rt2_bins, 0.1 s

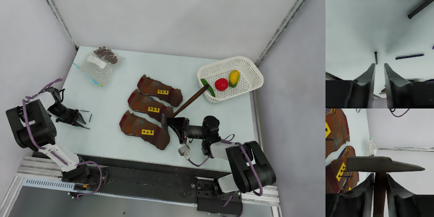R 253 -53 162, 2 100 -8, 1 8 100, 20. L 248 396 30, 0 -17 -99, 98 -19 3, 15. Camera -91 -43 955, 46 3 -89, 10 -99 2

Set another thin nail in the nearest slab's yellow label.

0 128 128 128 128 128 128 255 127 128 127 128 128 128 209
